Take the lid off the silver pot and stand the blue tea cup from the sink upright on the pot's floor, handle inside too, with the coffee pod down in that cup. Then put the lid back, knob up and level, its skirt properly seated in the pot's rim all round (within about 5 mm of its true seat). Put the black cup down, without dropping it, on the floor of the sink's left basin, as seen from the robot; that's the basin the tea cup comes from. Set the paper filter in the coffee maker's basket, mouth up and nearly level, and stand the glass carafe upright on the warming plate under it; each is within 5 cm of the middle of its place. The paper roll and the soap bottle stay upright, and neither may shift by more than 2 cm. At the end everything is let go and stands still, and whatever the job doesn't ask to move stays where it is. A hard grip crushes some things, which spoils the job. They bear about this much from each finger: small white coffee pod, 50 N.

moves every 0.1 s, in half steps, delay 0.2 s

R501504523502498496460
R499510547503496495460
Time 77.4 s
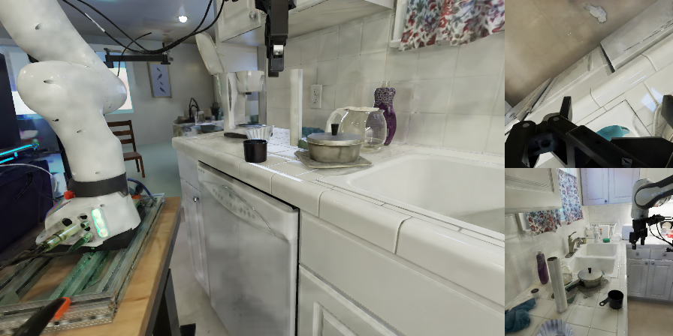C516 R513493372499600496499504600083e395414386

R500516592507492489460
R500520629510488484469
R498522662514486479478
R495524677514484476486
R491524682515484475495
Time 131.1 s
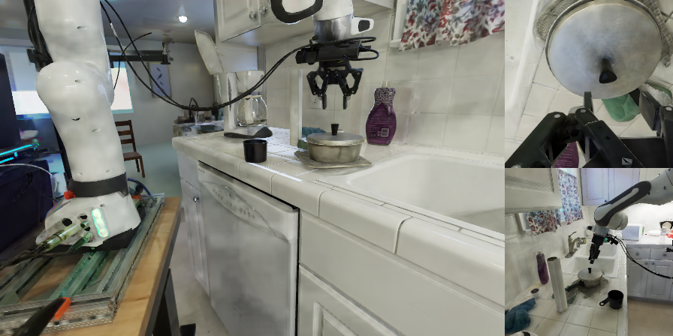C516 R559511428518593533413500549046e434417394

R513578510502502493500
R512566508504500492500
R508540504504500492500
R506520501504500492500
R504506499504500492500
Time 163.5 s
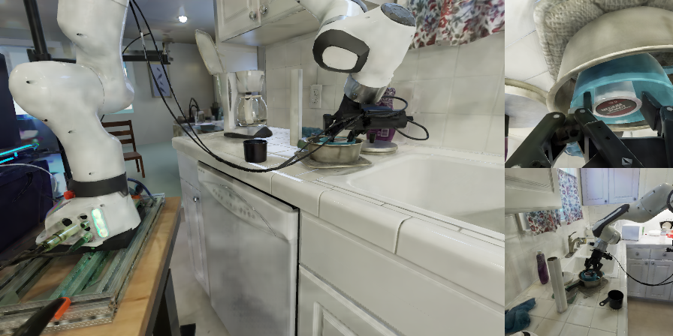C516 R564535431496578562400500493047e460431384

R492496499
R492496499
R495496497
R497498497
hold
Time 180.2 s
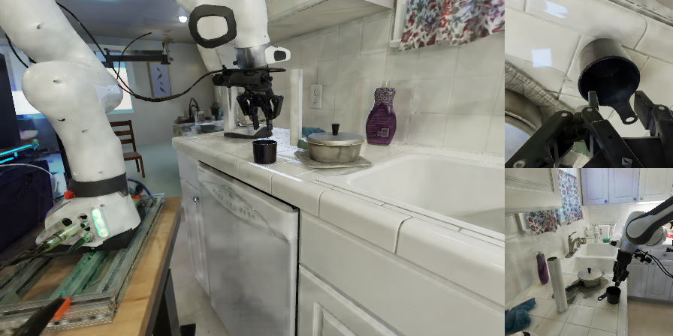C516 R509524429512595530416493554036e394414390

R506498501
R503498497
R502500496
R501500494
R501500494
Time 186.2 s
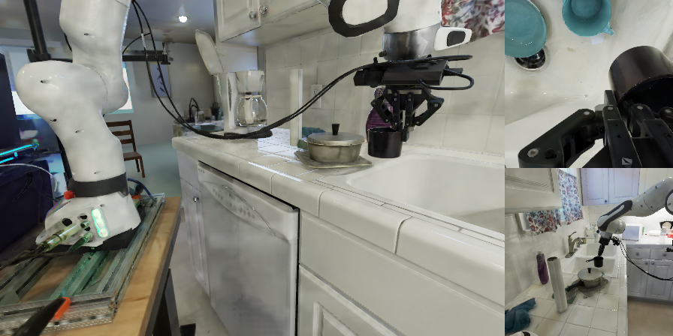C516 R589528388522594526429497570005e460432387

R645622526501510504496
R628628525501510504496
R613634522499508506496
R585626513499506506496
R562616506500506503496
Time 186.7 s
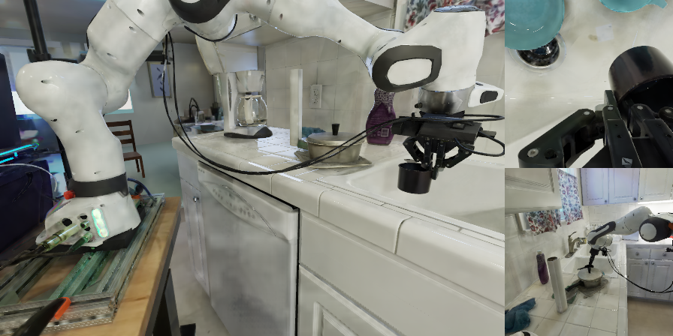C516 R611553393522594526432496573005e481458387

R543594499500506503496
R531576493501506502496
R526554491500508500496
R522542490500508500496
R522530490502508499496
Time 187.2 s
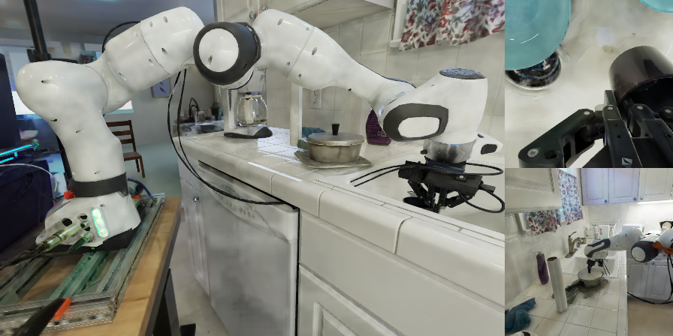C516 R618577396520594526431495573005e489483388

R521524488502508499496
R521518488502508499496
R520514486502508499496
R518502488500508500496
R518492488500508500496
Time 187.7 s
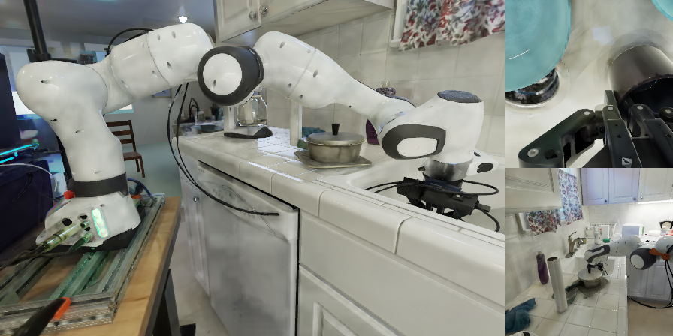C516 R618587396520594526431494572005e490492387

R516484487500508500496
R511484488500508500496
R508486488501508502496
R508486488501508502496
R510486490501506502496
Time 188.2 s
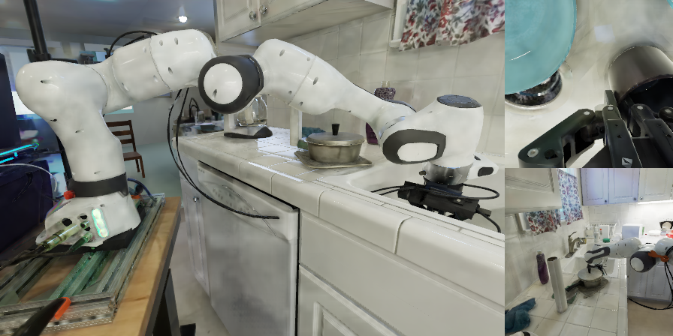C516 R619588396521594526432495573005e490495387

R505488493
R502494499
hold
R498500504
R498502504
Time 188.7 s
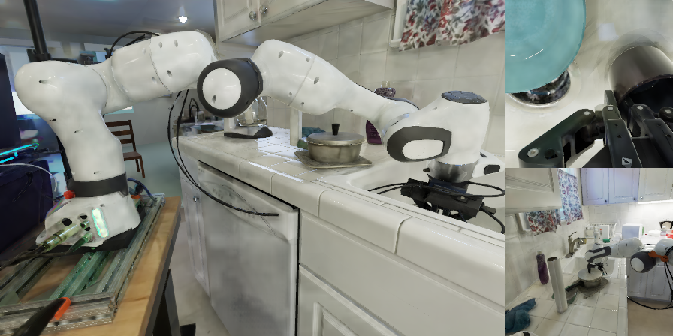C516 R621586394522594526434495575005e490497386

hold
hold
hold
hold
R498502501
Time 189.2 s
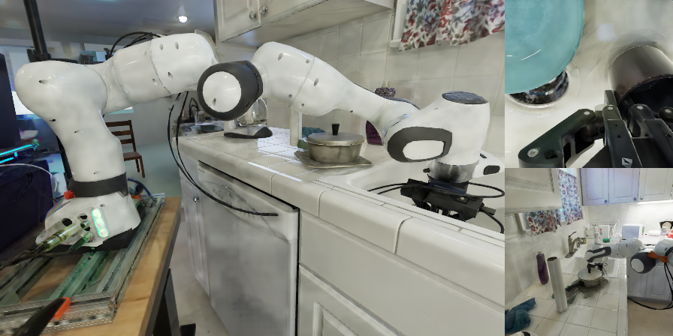C516 R621587394521594526434494575005e490498386

R498508501
R498510501
R498512501
R500510500
R501506502
R503504500499500498522
R503502500499500498522
R503500500499500498519
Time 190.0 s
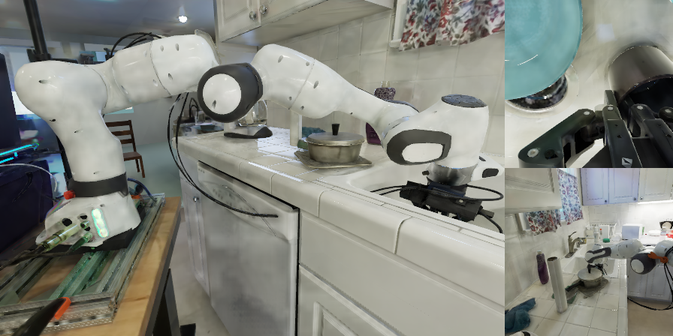C516 R620588394521594526434494575005e490499386

R503500500499500498511
R502480499
R499458496
R495416491499500498540
R489382486500500500540
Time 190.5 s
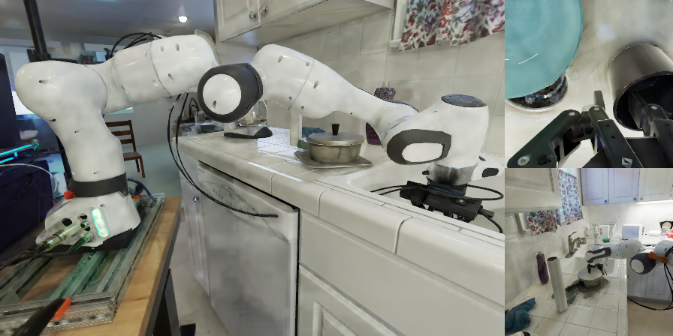C516 R620588394521594526434494575026e490497386

R473346486497502500540
R455326485496502501540
R439328488494502502538
R428340491491504502530
R427378492493504503522
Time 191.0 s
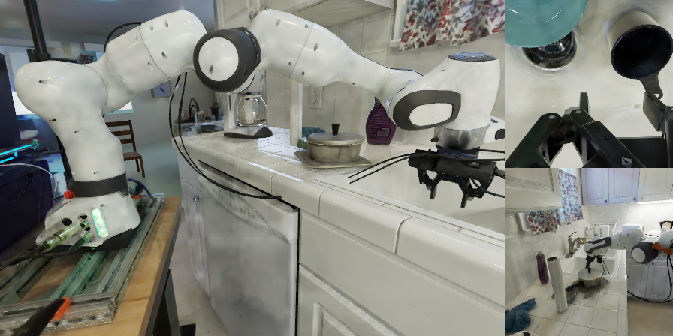C516 R623565394525593525434498575057e489482386

R428414494494504505514
R440458492495504504506
R450488489497504505500
R460504489498504504500
R469508487
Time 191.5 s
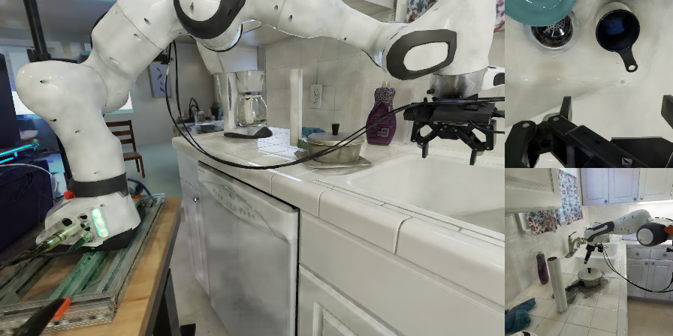C516 R618543394526594523434500575083e483461387

R474504490
R478500489
R477502493
R473512496
R474524500
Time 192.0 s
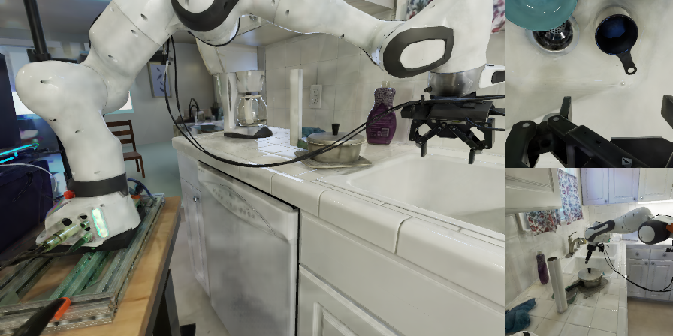C516 R617541393527594522435501576083e482458387

R478530502
R487528503
R497518503
R501506502
R507498502
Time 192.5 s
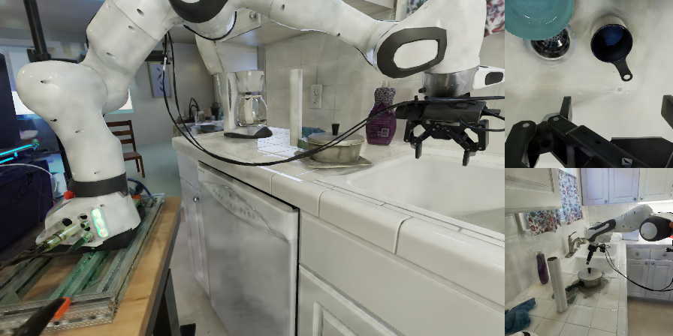C516 R613543393525595521435500576083e480455387

R508496501
R507496502
R507496502
R507496502
R507496499
R506498501
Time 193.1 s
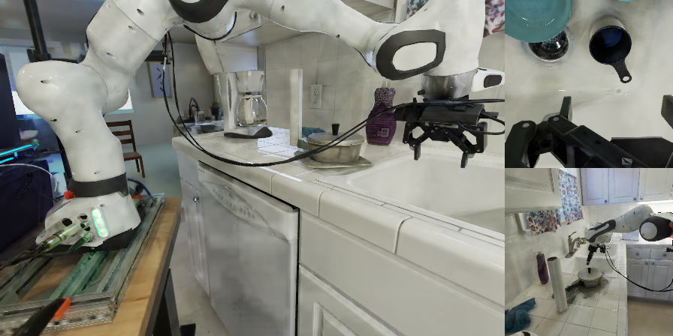C516 R613544393525594522436499576083e480455387

R504500499
hold
R502504499
R500506500
R500506500
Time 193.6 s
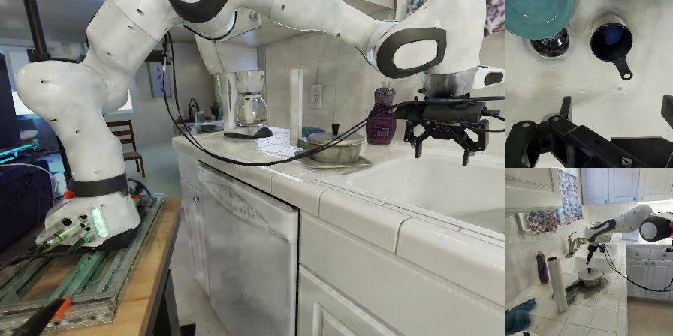C516 R613543393525594522436500576083e480455387

R500504500
hold
hold
hold
hold
hold
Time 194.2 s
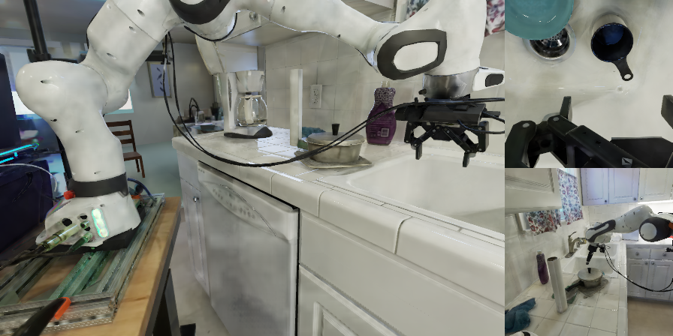C516 R614543393525594522436500576083e481456387

hold
hold
hold
hold
hold
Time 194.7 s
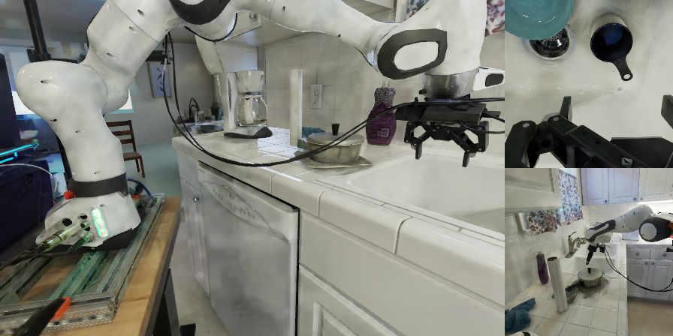C516 R614543393525594522435499576083e481456387

done
